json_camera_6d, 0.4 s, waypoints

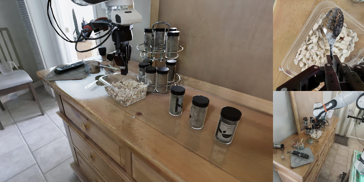R -46 -75 620, 2 87 48, 29 -47 84, 8. Camera 332, -2 -88 -48
{"arm": {"position": [-0.046, -0.075, 0.620], "rotation": [-0.958, -0.126, 0.258, 0.286, -0.468, 0.836], "gripper": 0.008}}

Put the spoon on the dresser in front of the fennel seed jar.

{"arm": {"position": [0.002, -0.017, 0.512], "rotation": [-0.943, -0.148, 0.299, 0.333, -0.450, 0.828], "gripper": 0.000}}
